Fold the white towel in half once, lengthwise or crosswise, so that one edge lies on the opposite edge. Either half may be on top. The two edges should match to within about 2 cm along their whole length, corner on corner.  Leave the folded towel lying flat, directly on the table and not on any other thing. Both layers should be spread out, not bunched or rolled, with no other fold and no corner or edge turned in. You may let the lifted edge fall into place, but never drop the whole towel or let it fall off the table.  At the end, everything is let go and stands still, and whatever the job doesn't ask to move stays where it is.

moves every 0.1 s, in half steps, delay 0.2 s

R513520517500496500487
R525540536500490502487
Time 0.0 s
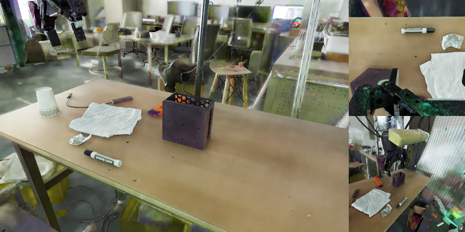C527 R438527382523597492415524546087e399431273

R539560554500486502491
R539554547498488502500
R544558553497486503487
R544558559497484503487
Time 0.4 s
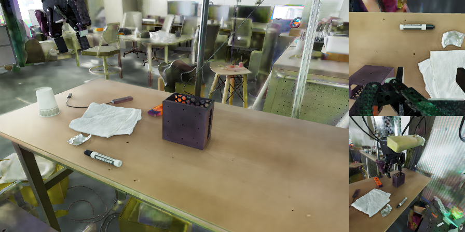C527 R439532386524597493413524543074e401430278

R549560566500482502490
R541548556500486502500
R541552556500486502487
R542556558500484502487
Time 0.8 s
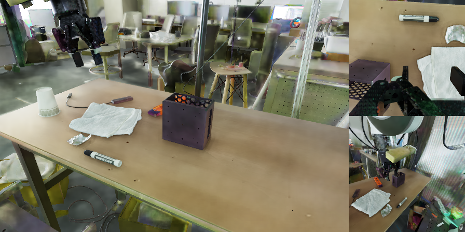C527 R445541392523597493410524537061e407430287

R548562564500482502490
R539552554500486502500
R541558556499486504492
R541562558499484504492
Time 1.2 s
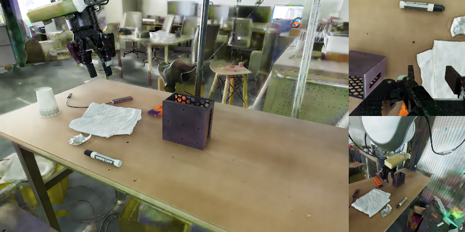C527 R449549398523597494408523531047e413431297

R544570561500482502495
R538558551500486502500
R538564551500486502500
R538568551500484502500
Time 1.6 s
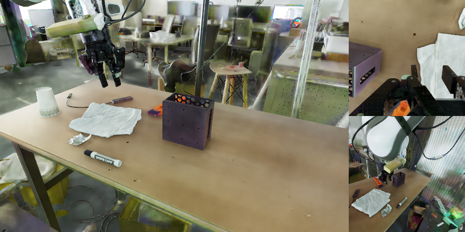C527 R453558404522597495406522525039e420434306

R539572554500482502500
R533562546500484502500
R530558539500490502500
R527552535502492500500
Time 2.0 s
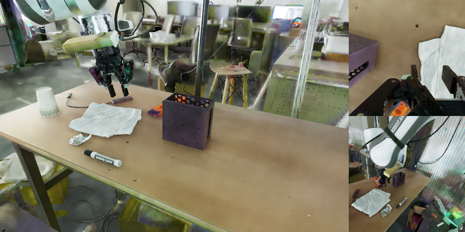C527 R457568410521598495404521519039e426438315

R524544532502494498500
R521540527
R517532524
R516526522
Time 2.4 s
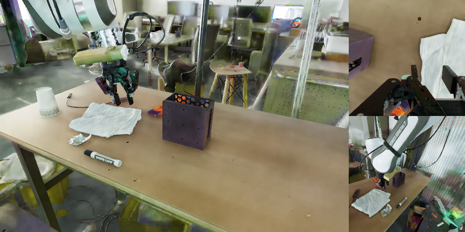C527 R460576413520598495403521515039e431442321

R514522519
R514518519
R512518519
R512518519
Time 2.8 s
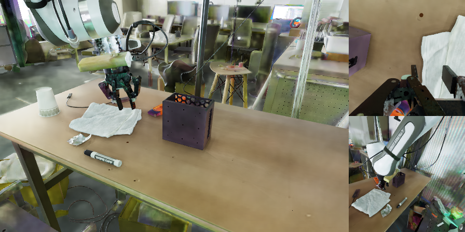C527 R461580414520598496403520514039e433444324

R511514517
R509510516
R509504514
R510500512
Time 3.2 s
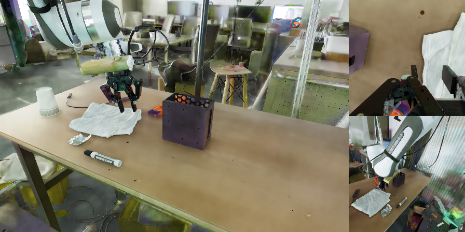C527 R461583415520598496403520514039e434446326

R508498512
R508500510
R506500510
R503502507
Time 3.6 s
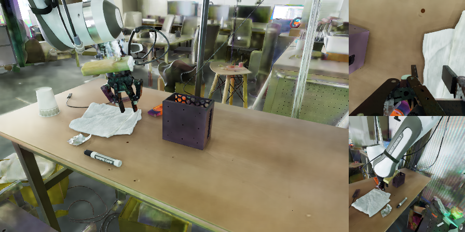C527 R462583416520598496403521514039e434446326

R502502502
R502500500
hold
hold
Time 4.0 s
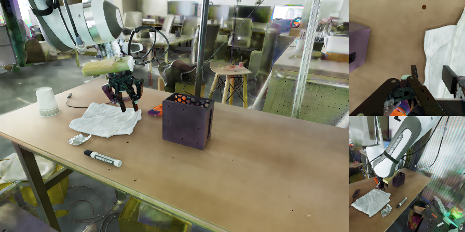C527 R462583417521598497403521515039e434447327

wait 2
R500520498
R502538498
R502540498
R500544498
R500540500500498502500
R502534502
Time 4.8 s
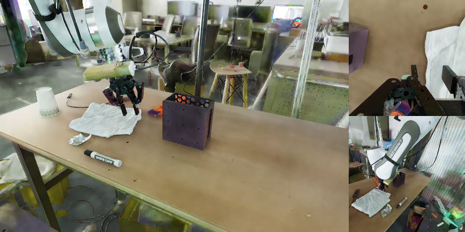C527 R463587416521598497403521515039e435448328

R501530504
R501524504
R501522504
R499520504
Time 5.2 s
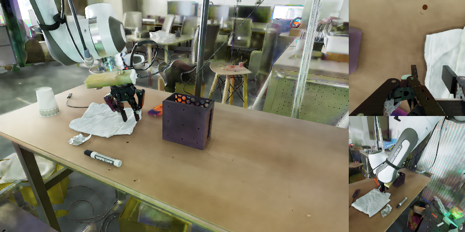C527 R463592416520598497403521514039e436451331

R499518504
R500514502
R500512502
R500512502500500500460
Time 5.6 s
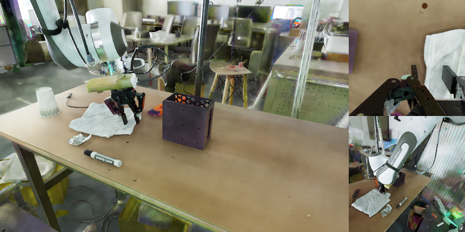C527 R463594416521598497403521514039e437452332

R500512502500502500460
R500512500500502500464
R500512498500502500474
R498510500500500500484
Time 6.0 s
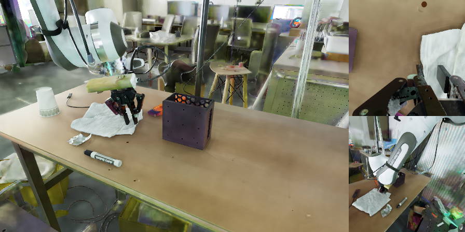C527 R463595417521598497403521514020e437452332

R498508500500500500491
R498506500500500500491
R498506500500500502491
R498504500
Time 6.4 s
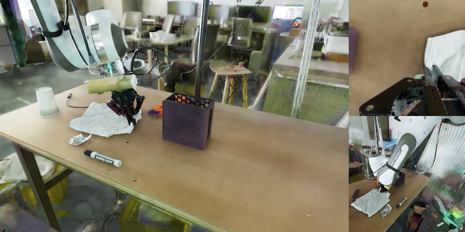C527 R464596416521598497403521514008e437453333

R498504500
R498504500
R498502500
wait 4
R496464499500500500491
R494428501498500498491
R482394500497500485491
R474366496495498474491
R454356494491500465491
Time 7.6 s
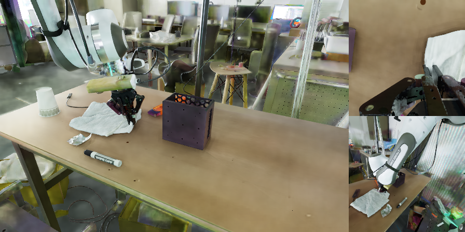C527 R463594418521598498403521515008e436452332

R439356491491500459491
R426380490493502458491
R424402490494502460491
R441426489495504466491
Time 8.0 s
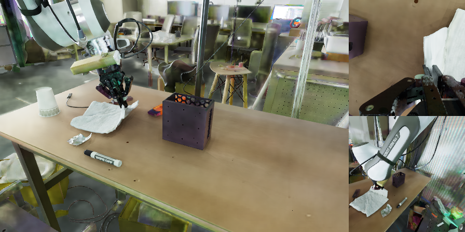C527 R455579420532595496406533513008e428446329

R444448492495504468491
R444458496495504466491
R451466500497504469491
R441482506497502469491
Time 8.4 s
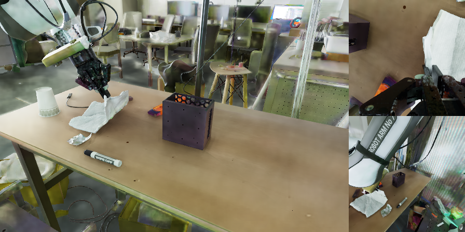C527 R442572420545589493412545511008e420444328

R439494509497502469491
R448498511498504471491
R450512514499504469491
R456518515499504469491
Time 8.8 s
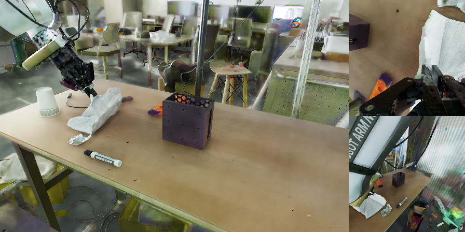C527 R431572420555583492417555510008e415446331

R462520516498504471491
R476508515499502477491
R486504515502502482491
R497500514503504486491
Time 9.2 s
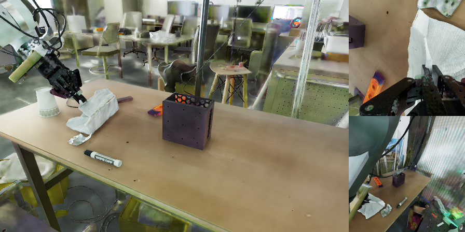C527 R421579421563577490423564509008e410452338

R501498513503504488491
R504494511503502488491
R502492509502502490491
R503492507503502488491
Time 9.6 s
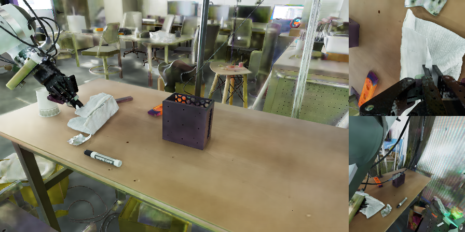C527 R418583422564576490425565509008e408456342

R503490507503502488491
R502488509505502489491
R502486509504502491491
R507480508504502491491
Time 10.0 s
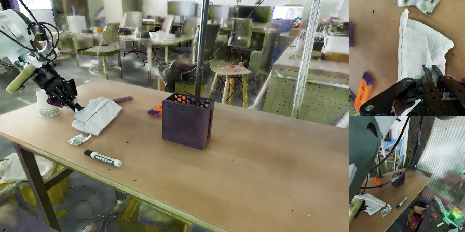C527 R417587422564576489425565509008e408458344

R508476508502502490491
R511474506502500490491
R511472506502500490491
R511470506502500490491
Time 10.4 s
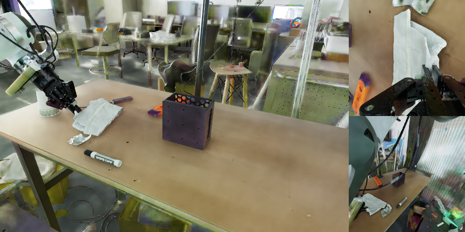C527 R416588422564576489425565509008e407459345

R511470506505500489491
R509472504504502491491
R506478501503502495491
R504484499
